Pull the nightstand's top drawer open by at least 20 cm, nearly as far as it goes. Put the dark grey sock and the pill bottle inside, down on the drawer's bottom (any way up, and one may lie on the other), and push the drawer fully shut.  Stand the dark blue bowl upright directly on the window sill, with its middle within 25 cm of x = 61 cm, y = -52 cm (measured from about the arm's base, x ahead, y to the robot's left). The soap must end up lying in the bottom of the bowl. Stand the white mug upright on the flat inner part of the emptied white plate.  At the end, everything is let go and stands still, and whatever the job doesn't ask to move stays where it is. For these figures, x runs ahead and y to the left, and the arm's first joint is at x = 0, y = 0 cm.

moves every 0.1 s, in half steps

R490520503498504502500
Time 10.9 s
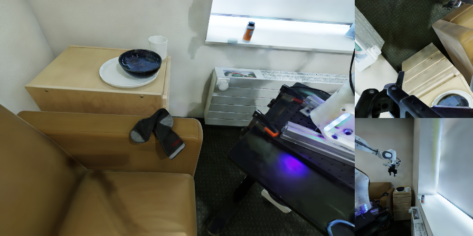C547 R582511407489599492441487421089e661436317

R483538506497506506500
R463574513494514513500
R450602519491520519500
R439632523485526522500
R431648526483530525500
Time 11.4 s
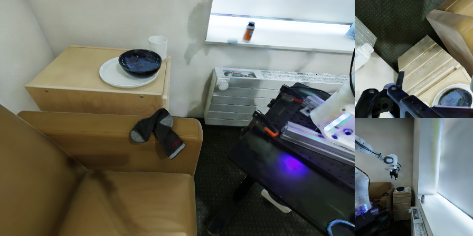C547 R575526409479597489435478427089e657433323

R425658527484530527500
R423660529484530527500
R430652530485526524500
R438644533487524522500
R446628534490522518500
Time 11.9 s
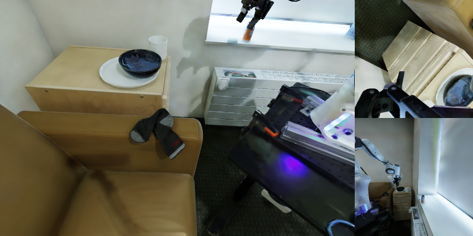C547 R561554412460590484429458444089e643428342

R452616535492518515500
R457604536494516513500
R456596543496516513500
R454600547498516512500
R452606547498516512500
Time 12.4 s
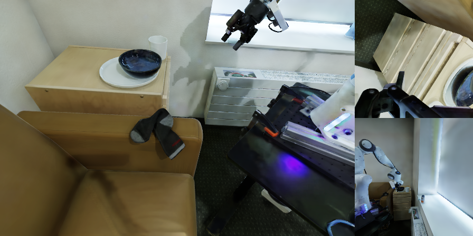C547 R553573415448584485427447456089e620431357

R444622544494518515500
R436634545492518517500
R428652547491520519500
R424666549489522522500
R425674553489524524500
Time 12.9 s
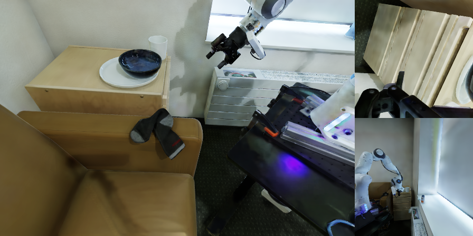C547 R542595420436576487429436471089e594445371

R425678553489526526500
R423678553490526528500
R421678554488528528500
R418676552488528528500
R418674552488528528500
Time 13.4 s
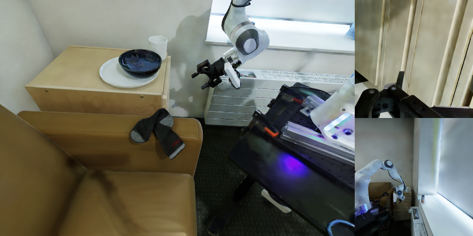C547 R529626426423564493437423491089e577473387

R409654545491524525500
R401636540493522521500
R398600533498514514500
R399570526499508510500
R428540522501506506500
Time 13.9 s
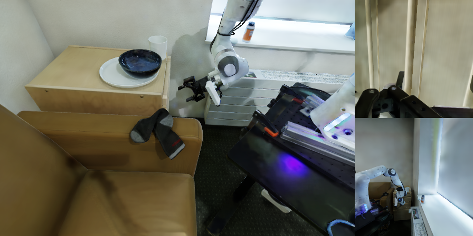C547 R512646429416554498446416499089e573497394

R459522522
R484514518500506498500
R496508515499506496500
R497508510497506496500
R499506508497506496500
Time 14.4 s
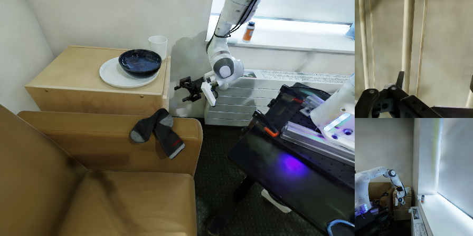C547 R509647431416554499446416499089e572500394

R499506504
R498504502
R498504500
hold
hold
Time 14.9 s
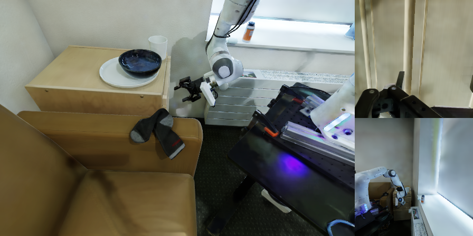C547 R509648431416555500445416501089e572501394

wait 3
R488498500
R476498499
R464498499
R459498498
R462500499
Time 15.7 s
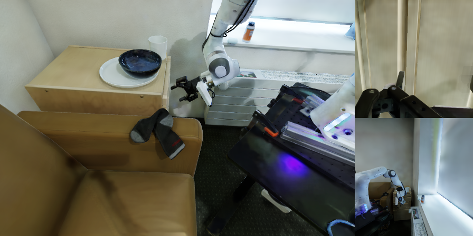C547 R504647431416555500445416501089e571501392

R464502501
R466502503
R468502502
R478504503
R486502504
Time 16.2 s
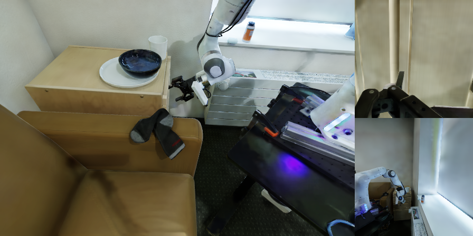C547 R499647431417555500445417501089e569502391

R486502504
R486502504
R486500504
R486502504
R494512501
R500524500
R510534497
R519546493
R531556490
R545564488
R563564487
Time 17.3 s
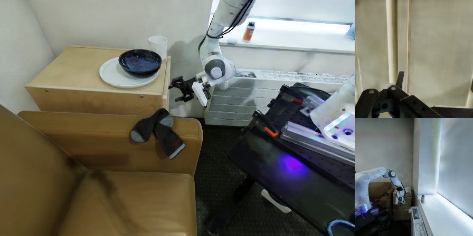C547 R499648431415552500448415502089e570503392

R581562487503498495500
R599562488503498492500
R615562488503498490500
R639562486502498488500
R660562486502498486500
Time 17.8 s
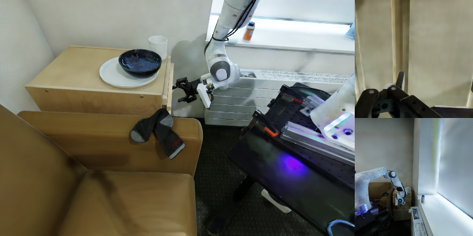C547 R505648431412548501452412502089e572504394

R678562485502498484500
R688560486501498482500
R692560485501498480500
R692560485501498480500
R688560486501496480500
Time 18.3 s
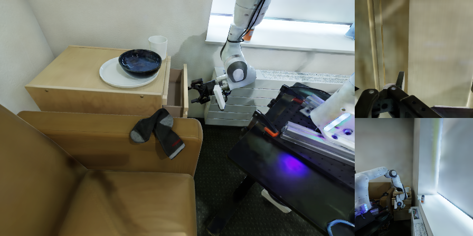C547 R522648431412547501453412502089e577502399

R686560486501496480500
R682560485501496480500
R680560485503498479500
R667560484503498479500
R656560486501498480500
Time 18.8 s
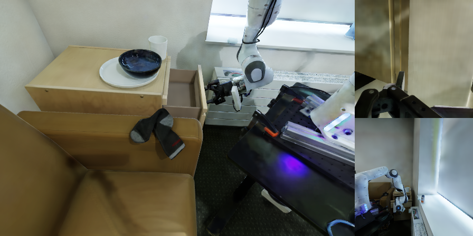C547 R545648431412547501453412502089e584501405

R643560486501496480500
R633560485501496482500
R596544491501496482500
R562530493502496484500
R532516498502496484500
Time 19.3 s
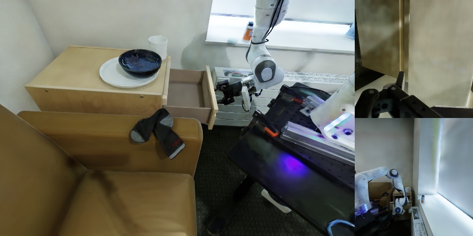C547 R555648431413549501451413502089e587500407

R512500502502496484500
R512500502502496484500
R512500502500498488500
R510502501501498490500
R510502501499498494500
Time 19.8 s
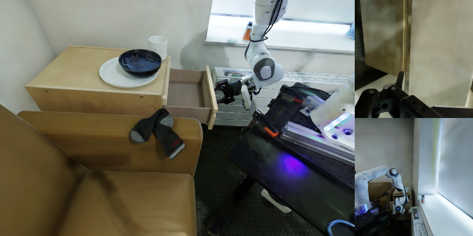C547 R556648431415552501448415501089e587498406

R510502501499498494500
R510502501499498494500
R510502501499498494500
R510502501499498494500
R510502501499498494500
R510502501499498494500
R510502501499498494500
R510502501499498494500
R510502501499498494500
R528488500501496494500
R546474500503494494500
R562440495513480490500
R571406488523466489500
R548380471533450489500
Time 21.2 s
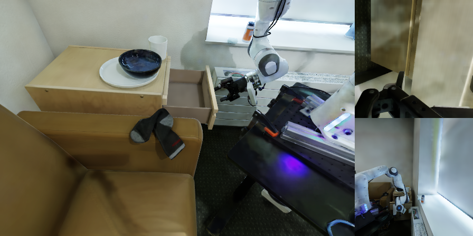C547 R563644432418557497444418491089e587494405

R520366455539440490500
R496364440541434490500
R486366429543432490500
R483372424543432490500
R483378422543432492500
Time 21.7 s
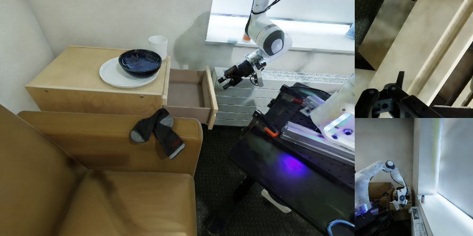C547 R561625427427566482449430449089e583474394

R482388418544432494484
R480394414544432494484
R464404400544432494486
R450408386544432494500
R431422370544430494500
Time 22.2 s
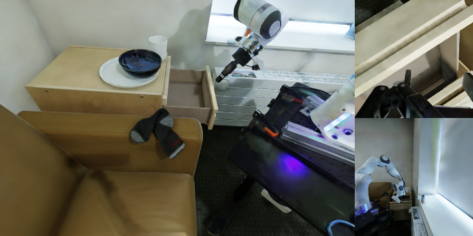C547 R554613417440576476469450419073e581458378

R422436360544430494500
R415446356542428494500
R413454359542428494500
R415458367542430494500
R415460373542430494500
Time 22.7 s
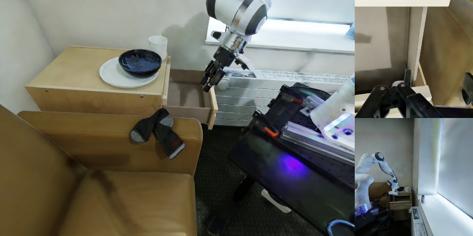C547 R532605390458588476508478403073e581448355

R416462377542430494500
R411464383544430494500
R407466388543430492500
R406468390541430492500
R404470392539432490500
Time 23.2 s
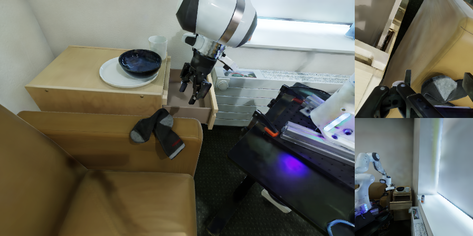C547 R515601369471595486544500410073e580446340

R407474396539436490500
R410482404539438490500
R414490409539442488500
R425496424537448489500
R431500437535452489500
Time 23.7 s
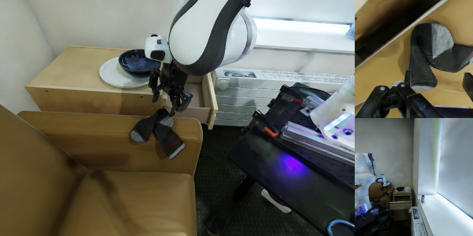C547 R494594346477597501577519439073e580449322

R447504455529462488500
R461506469524468486500
R481508493516480488500
R497510508509488489500
R509510519505494489500
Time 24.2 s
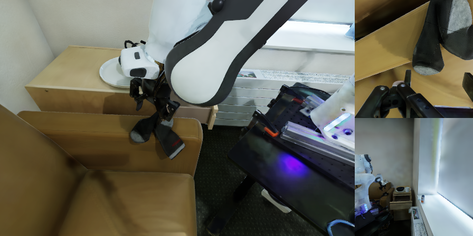C547 R486594338477597510585524453073e580453311

R515508520503496490500
R517506518501496490500
R516506512501496490500
R514504510501498492500
R509502505499498494500
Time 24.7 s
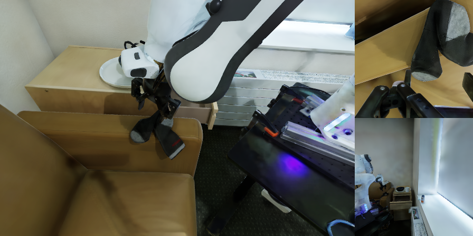C547 R487595340481598510586522455073e579454312

R504502501
hold
hold
hold
hold
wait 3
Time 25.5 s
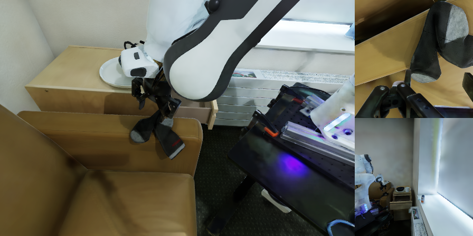C547 R488595340482598510587521455073e578454312

R492530501
R485558506498502502500
R474588516
R465608523501504506500
R465606523503502506500
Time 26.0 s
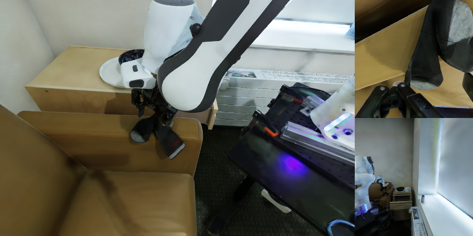C547 R487603340483598508586519453073e573458315

R469596521
R474574514505498503500
R477556509505496503500
R481534507505496503500
R484520504505498505500
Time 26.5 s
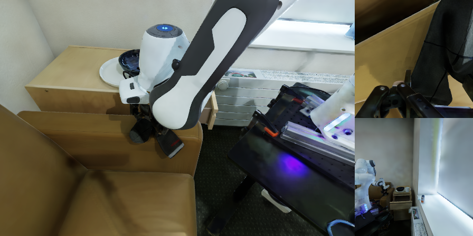C547 R483616342484598509586518453073e565468316

R489512508503498506460
R493510509503498504460
R495510509503498504460
R497512510503498504460
R500516512505500503460
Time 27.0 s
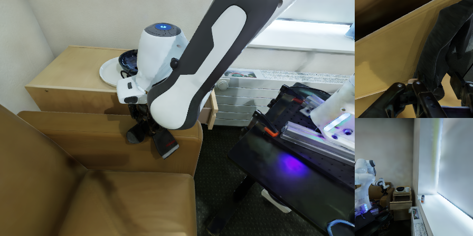C547 R482615341483598508586519453037e565468316

R502520516505500503460
R505524520504500501468
R505524522506500501474
R505524522506500501475
R505522522506500501475
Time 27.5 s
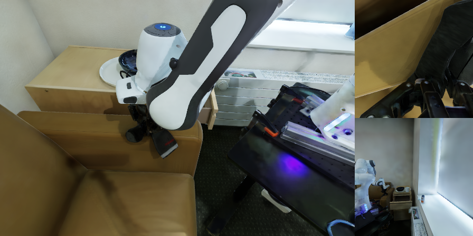C547 R481615340483598508586519453025e565468316

R507488521
R507456521
R517416524
R529382522
R553364519500498498477
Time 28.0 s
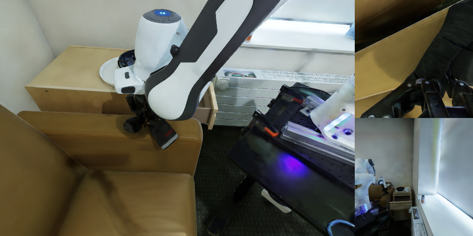C547 R480609345481598511586522454023e567466315

R575358516498500498477
R587374514495500497477
R590392511
R575428500495502497490
R557456492
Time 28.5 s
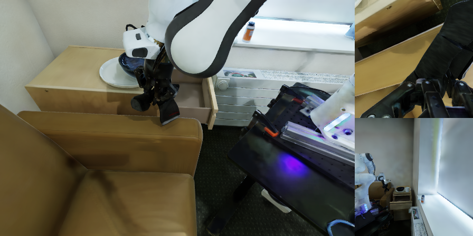C547 R488588350481597511586522454023e581450318

R540478486
R530488486
R523488489
R519486491
R515486492
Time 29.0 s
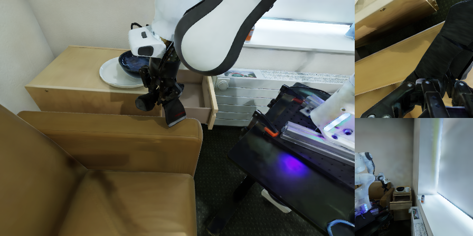C547 R491588349482598511586521454023e583447318

R511488492
R508492497
R504496499
hold
hold
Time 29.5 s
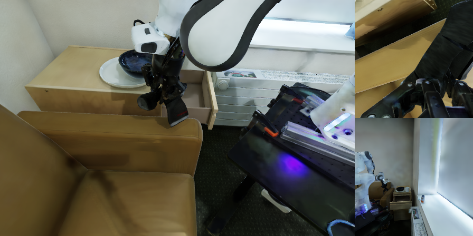C547 R493586348482598510586521453023e585445319

R496502501
R496502501
R496502501
R496502501
R496502501
R496502501
R496502501
R514502524500508500490
R533502548500516500490
R565502588500530500490
R589498615500540500490
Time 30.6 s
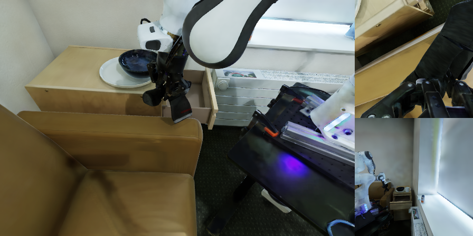C547 R496587354484598512583520448023e585445319

R603494631500546502490
R607488632499548504490
R598490636499548506490
R588494639499550506490
R563502649499552506490
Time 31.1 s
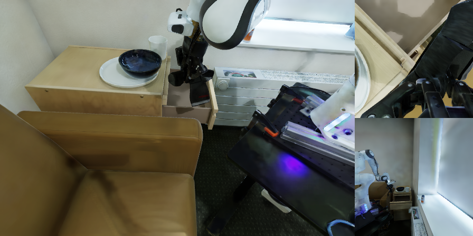C547 R516587383491598517561519423023e586442328

R544508655499554508490
R523524660501556508490
R503542661501558506490
R489588635503546504490
R483630607502534502490
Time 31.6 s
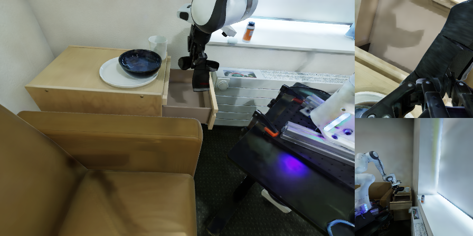C547 R522591411493598519532520407022e579447340

R483668565502520500490
R483688539504510499490
R486680528502502500490
R488664526
R489634534488500500490
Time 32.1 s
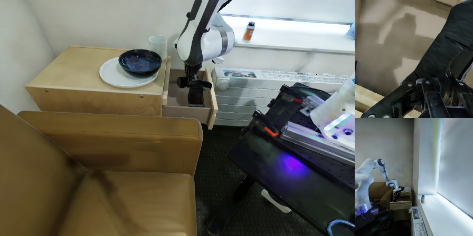C547 R522620416497598517527517405022e564466352

R490610542477500497490
R489592550467500495490
R489584550463498495490
R488578546465498495490
R489578540467496495490
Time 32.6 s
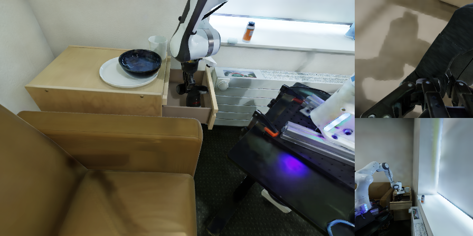C547 R522632423502600500525499403022e562477365

R491566523477496497490
R490552512486496500484
R490538501492494501485
R491528493496494503485
R495524493496494503490
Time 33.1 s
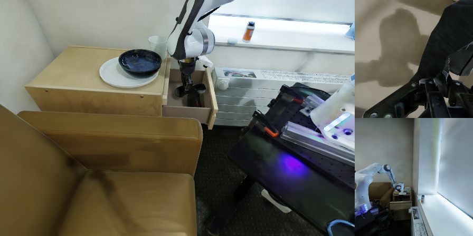C547 R521638426504600491525490404016e561484372

R499522494
R502520498
R502514502
R501506504
R500502502
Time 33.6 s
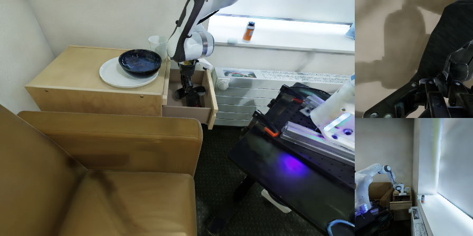C547 R521641426504599489527489404015e561486373

hold
hold
hold
R500498500502502500540
R500496500502502500540
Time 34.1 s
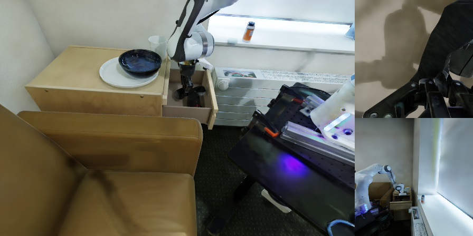C547 R521641426504599489527489404016e561486373

R500496500502502500540
R500496500502502500537
R500462500502502500528
R500426500502502500519
R499374496500502500488
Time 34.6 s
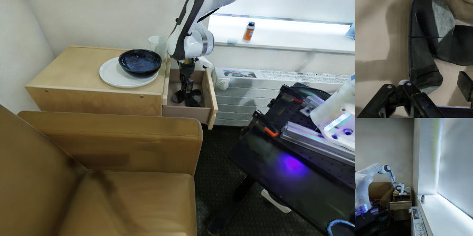C547 R520638427502600491527490404061e562483372

R505330489500502498479
R507304475497502496478
R509292464495502495487
R503296451495502495500
R498304444495502495500
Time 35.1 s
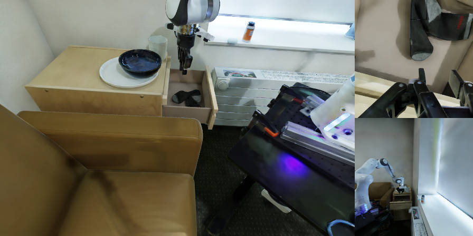C547 R514605427500600491528491404040e570463364

R470332430504510497500
R444358417512518498500
R414400403518526501500
R396432393520530501500
R383456399525532505500
